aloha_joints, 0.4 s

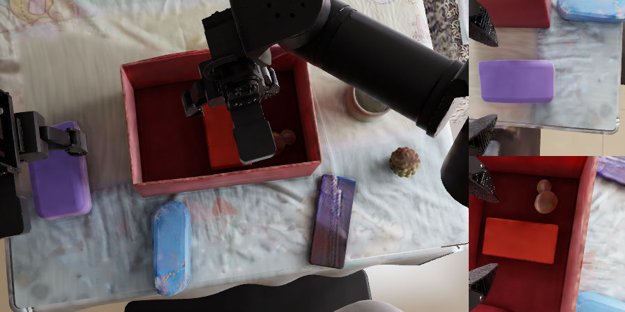R joints -71 -10 84 -55 36 -50 70, 464 -7 76, 1 2 -100, -13 99 2, 86. L joints -41 49 -41 -85 -34 -65 -89, 410 280 115, 0 0 -100, -3 100 0, 92. Camera 200 24 1014, 19 -3 -98, -14 -99 0
[-0.724, 0.850, -0.723, -1.481, -0.593, -1.138, -1.552, 1.00, -1.236, -0.174, 1.458, -0.963, 0.635, -0.870, 1.227, 0.93]

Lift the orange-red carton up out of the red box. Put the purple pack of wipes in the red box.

[-0.724, 0.850, -0.723, -1.481, -0.593, -1.138, -1.552, 1.00, -1.207, -0.163, 1.433, -0.986, 0.587, -0.742, 1.310, 1.00]
